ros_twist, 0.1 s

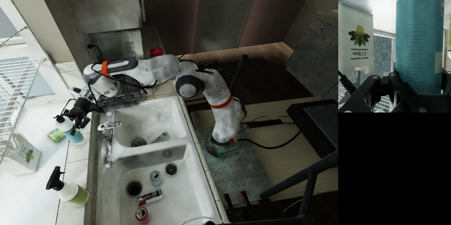R 805 4 230, 49 82 -30, -86 51 -1, 53. Camera 398 486 900, -9 -61 -78, -99 15 0

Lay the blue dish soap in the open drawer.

twist: {linear: {x: 0.000, y: 0.000, z: 0.000}, angular: {x: 0.00, y: 0.00, z: 0.00}}
gripper: {position: 0.012}
